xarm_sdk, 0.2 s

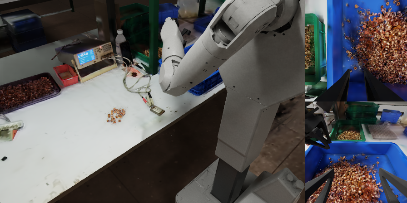R 447 -260 175, 92 -2 -39, -1 -100 4, 89. L 569 -158 145, 4 -43 -90, -100 -1 -4, 28. Camera -349 883 858, 58 -53 -62, -67 -74 0
right.set_servo_cartesian([447.3, -260.2, 175.5, 174.0, -67.0, 5.1])
right.set_gripper_position(844)
left.set_servo_cartesian([568.9, -158.0, 145.2, -177.3, -25.4, -90.6])
left.set_gripper_position(266)

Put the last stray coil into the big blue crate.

right.set_servo_cartesian([445.9, -261.6, 172.2, 174.0, -67.0, 5.1])
left.set_servo_cartesian([572.8, -155.7, 149.9, -176.9, -25.6, -90.5])
left.set_gripper_position(272)
